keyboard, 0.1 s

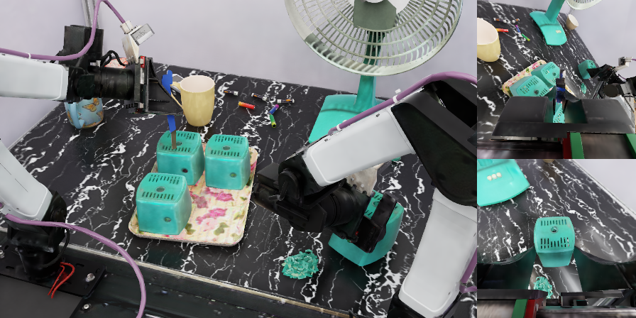R 216 635 660, 69 41 59, 65 0 -76, 82. L -118 533 854, 90 28 34, 44 -51 -74, 11. Camera 714, 0 61 79, 100 0 0

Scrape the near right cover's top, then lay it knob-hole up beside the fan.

R> f1 x41 L> x11
